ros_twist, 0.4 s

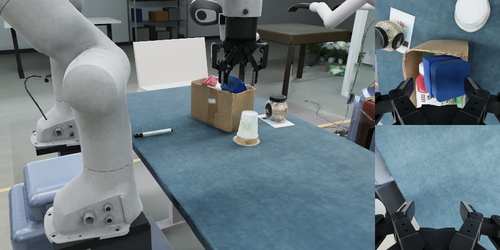R 340 -245 295, -1 0 -100, 91 -42 -1, 68. L 551 73 207, 24 20 -95, -94 -21 -28, 76. Camera -143 -932 518, 41 83 -38, 90 -44 1

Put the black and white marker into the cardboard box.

right_twist: {linear: {x: 0.000, y: 0.000, z: 0.000}, angular: {x: 0.00, y: 0.00, z: 0.00}}
right_gripper: {position: 0.068}
left_twist: {linear: {x: -0.116, y: 0.029, z: 0.066}, angular: {x: 0.08, y: 0.19, z: -0.60}}
left_gripper: {position: 0.076}
